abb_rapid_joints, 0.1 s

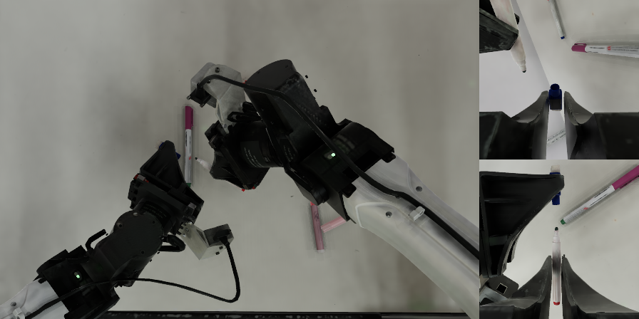R joints 39 100 68 -20 -31 1, 269 21 120, 10 74 -66, 78 -47 -41, 8. L joints -51 82 22 28 -19 83, 287 94 94, 77 -42 -48, -39 29 -88, 12. Camera 163 -14 736, 18 0 -98, 1 -100 0
T_ROB_R: MoveAbsJ [39.0,100.0,68.5,-20.5,-31.1,0.9], vmax, fine, tool0;
T_ROB_R: g_MoveTo 7.9;
T_ROB_L: MoveAbsJ [-51.0,82.2,22.2,28.4,-19.3,83.3], vmax, fine, tool0;
T_ROB_L: g_MoveTo 12.5;

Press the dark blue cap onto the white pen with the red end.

T_ROB_R: g_MoveTo 0.0;
T_ROB_L: MoveAbsJ [-51.1,81.3,23.5,30.9,-19.7,84.1], vmax, fine, tool0;
T_ROB_L: g_MoveTo 0.0;
